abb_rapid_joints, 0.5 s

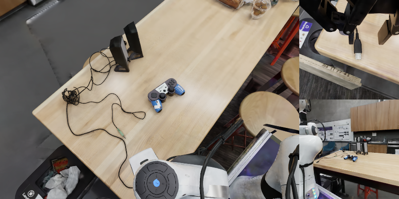R joints 35 -24 11 -162 3 137 15, 250 241 63, -1 -4 -100, 46 -89 4, 40. Camera 241 283 745, 32 -32 -89, -70 -72 1
MoveAbsJ [34.7,-24.4,10.9,-161.5,3.5,136.8,15.0], vmax, fine, tool0;
g_MoveTo 39.6;

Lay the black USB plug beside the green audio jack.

MoveAbsJ [35.2,-24.5,10.3,-162.2,5.7,139.0,11.8], vmax, fine, tool0;
g_MoveTo 39.9;
